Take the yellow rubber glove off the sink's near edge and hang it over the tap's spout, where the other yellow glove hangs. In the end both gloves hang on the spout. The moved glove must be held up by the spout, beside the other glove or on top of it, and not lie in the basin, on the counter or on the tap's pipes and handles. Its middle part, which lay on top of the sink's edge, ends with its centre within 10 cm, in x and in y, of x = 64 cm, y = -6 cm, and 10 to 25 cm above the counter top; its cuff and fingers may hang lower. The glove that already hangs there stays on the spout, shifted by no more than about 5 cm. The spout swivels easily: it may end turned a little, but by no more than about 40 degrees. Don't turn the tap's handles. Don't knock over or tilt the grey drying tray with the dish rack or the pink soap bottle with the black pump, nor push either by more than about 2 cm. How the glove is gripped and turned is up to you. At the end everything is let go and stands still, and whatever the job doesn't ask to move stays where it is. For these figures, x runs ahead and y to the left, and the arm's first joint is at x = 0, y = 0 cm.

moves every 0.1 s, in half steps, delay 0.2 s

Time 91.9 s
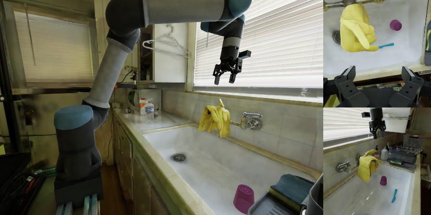C510 R571504406482597486532492405085

hold
hold
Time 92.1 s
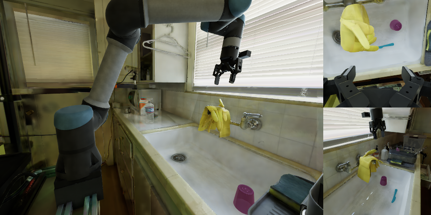C510 R571504406482597486532492405085

done
